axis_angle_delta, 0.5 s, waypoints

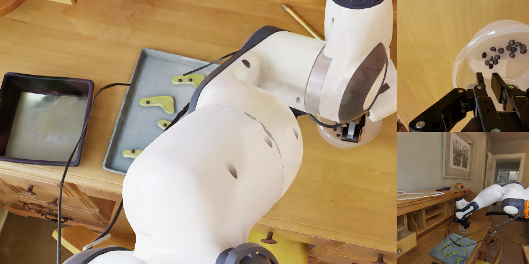R 662 -276 32, -16 -28 -95, 97 -24 -9, 13. Camera 323 -14 843, 36 3 -93, 8 -100 0

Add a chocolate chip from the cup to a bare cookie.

position: 0.5 -0.3 -0.9; rotation: 0.30 -0.95 0.04 1.7; gripper: 1.3
